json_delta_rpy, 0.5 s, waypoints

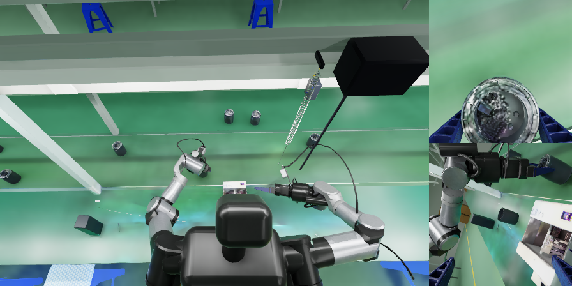R 340 -152 260, 28 94 -18, 36 -28 -89, 97. L 547 143 84, 43 -13 -90, -29 -96 0, 69. Camera -107 36 1345, 55 2 -83, 0 -100 -3

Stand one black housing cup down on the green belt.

{"right": {"position": {"x": -1.9, "y": -23.6, "z": 6.6}, "rotation": {"roll": -19.3, "pitch": -24.6, "yaw": 12.5}, "grip": 0.99}, "left": {"position": {"x": -0.4, "y": 0.3, "z": -11.8}, "rotation": {"roll": 0.2, "pitch": -0.1, "yaw": 0.0}, "grip": 0.45}}
